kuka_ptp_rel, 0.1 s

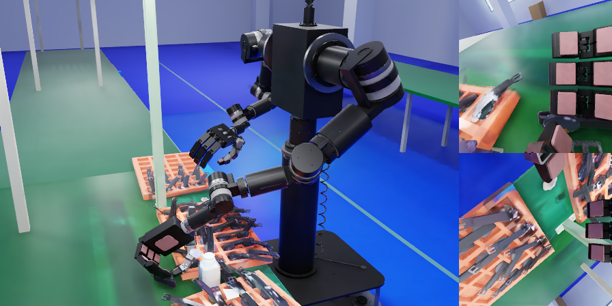R joints 84 -61 -114 -99 -28 -22 20, 325 -243 163, 14 75 -64, 99 -8 12, 80, tips -30 90 162, -5 172 196, -9 197 172, -7 217 144. L joints 34 86 135 27 116 23 94, 695 394 39, -7 5 -100, -99 -11 7, 17, tips -20 -100 155, -34 -113 134, -40 -134 111, -39 -151 85. Camera 940 1680 945, -32 -88 -34, -94 34 0

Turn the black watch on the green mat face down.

R: GRIP(80.2)
L: PTP_REL {A1 0.75, A2 -0.10, A3 -0.29, A4 0.87, A5 1.24, A6 -0.69, A7 -0.52}
L: GRIP(16.2)
